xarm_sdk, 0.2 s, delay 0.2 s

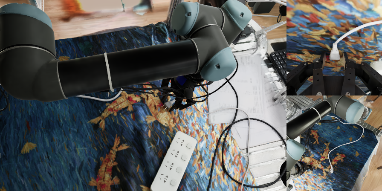R 719 54 15, -35 -14 -93, 38 -93 0, 43. Camera 484 -273 809, 18 42 -89, 97 -24 8
arm.set_servo_cartesian([719.5, 54.1, 15.5, 180.0, 21.9, 22.1])
arm.set_gripper_position(418)

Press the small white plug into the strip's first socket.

arm.set_servo_cartesian([719.5, 54.3, 14.8, 180.0, 21.9, 21.7])
arm.set_gripper_position(3)
